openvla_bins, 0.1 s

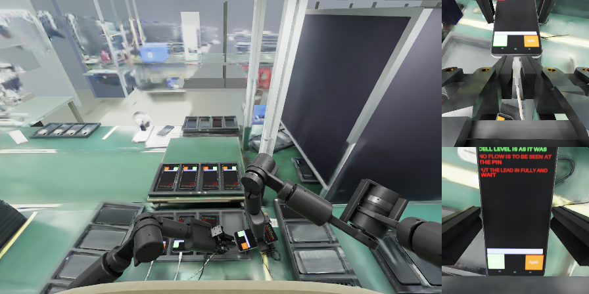R 136 349 689, 16 75 64, 26 59 -76, 73. L 35 352 658, 68 45 58, 25 59 -76, 9. Base. Camera 753, 0 -80 -61

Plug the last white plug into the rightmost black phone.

128 128 128 128 128 128 206 129 128 128 128 128 128 8 128 128 128
